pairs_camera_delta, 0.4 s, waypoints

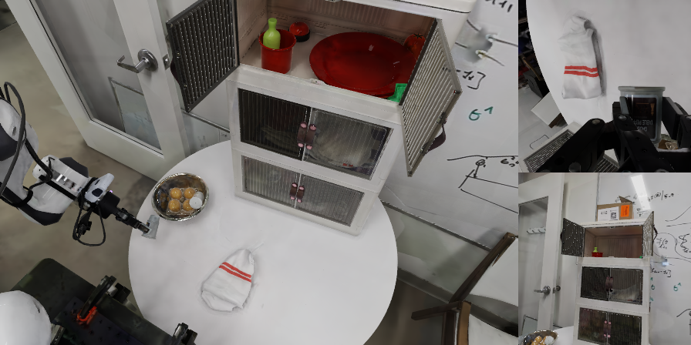R -352 176 1084, 74 58 33, -42 2 91, 34. Camera 1100, 0 -60 -80

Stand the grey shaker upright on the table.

position x=-13 y=+37 z=+19 rotation rx=+34.7 ry=+27.6 rz=+9.6 grip=-34
